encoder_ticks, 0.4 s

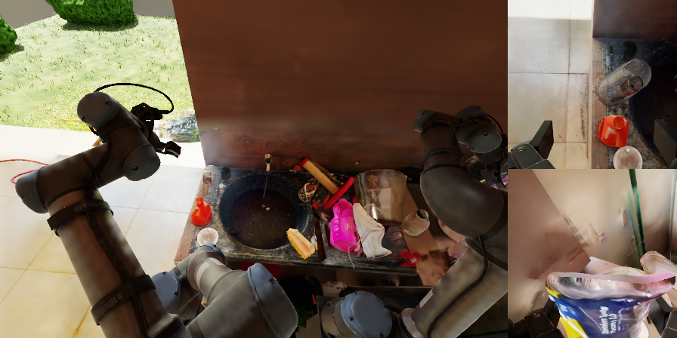R joints -115 -116 -69 -92 38 -239, 448 -889 341, -41 -68 -61, -67 68 -30, 76. L joints -44 -54 -110 -85 69 40, 378 365 421, 48 -2 -88, 1 -100 3, 87. Camera -121 25 931, 67 4 -74, 8 -100 2
734,723,1263,999,2482,-670,76,1545,1429,792,1083,2836,2505,87

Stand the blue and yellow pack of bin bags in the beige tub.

718,707,1264,1036,2465,-764,36,1545,1429,792,1083,2836,2505,88
